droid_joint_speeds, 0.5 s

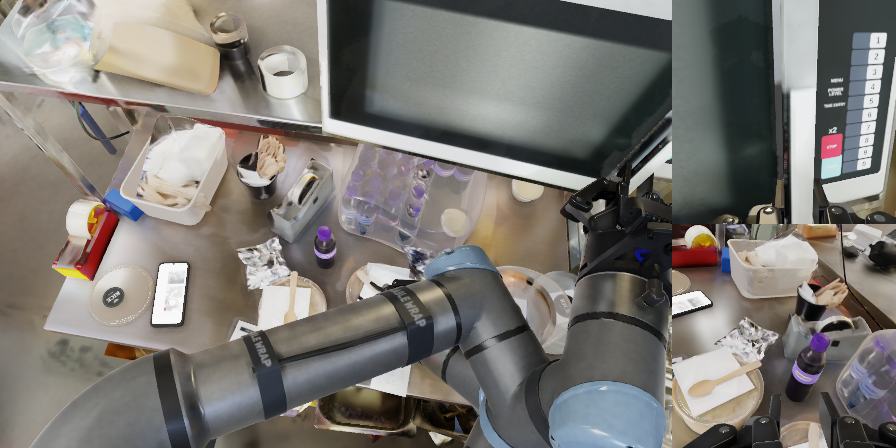R joints -24 -76 -157 18 77 -7, 344 -22 250, 54 63 -56, 83 -51 22, 30. L joints -149 -107 -85 -2 131 -9, 415 -292 592, 94 -28 -18, -29 -96 0, 21. Camera 77 -6 1040, 45 8 -89, 17 -99 0

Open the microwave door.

[0.00, 0.00, 0.00, 0.00, 0.00, 0.00, 0.66, -0.21, 0.34, -0.40, 0.05, 0.08, -0.02, 1.00]
